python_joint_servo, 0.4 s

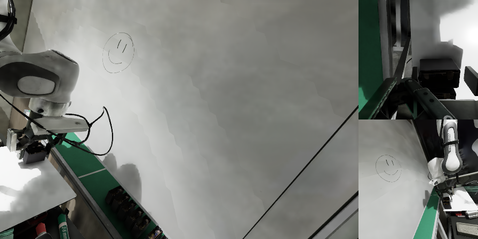R joints 4 -1 7 -166 3 164 -81, 330 67 79, -2 1 -100, -100 1 2, 66. Camera 92 -425 511, 91 34 -23, 41 -79 45
arm.servo_j([0.075, -0.014, 0.128, -2.902, 0.058, 2.862, -1.416])
arm.gripper.move(0.066)

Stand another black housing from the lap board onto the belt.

arm.servo_j([0.072, 0.009, 0.125, -2.885, 0.031, 2.863, -1.399])
